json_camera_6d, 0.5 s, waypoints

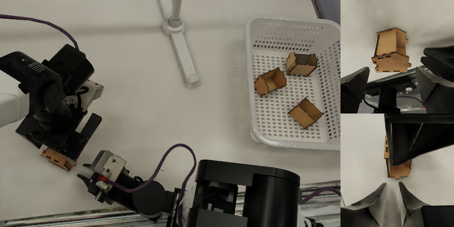R -187 127 662, -90 -39 19, 44 -82 37, 21. L -238 75 641, -11 39 92, 90 42 -7, 75. Camera 719, 9 -37 -93
{"right": {"position": [-0.187, 0.127, 0.662], "rotation": [-0.012, -0.416, -0.909, 0.436, -0.820, 0.370], "gripper": 0.021}, "left": {"position": [-0.238, 0.075, 0.641], "rotation": [0.414, -0.820, 0.394, 0.904, 0.423, -0.071], "gripper": 0.075}}

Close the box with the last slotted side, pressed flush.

{"right": {"position": [-0.187, 0.127, 0.662], "rotation": [-0.002, -0.416, -0.910, 0.434, -0.820, 0.374], "gripper": 0.020}, "left": {"position": [-0.234, 0.063, 0.621], "rotation": [0.423, -0.827, 0.370, 0.902, 0.425, -0.082], "gripper": 0.076}}
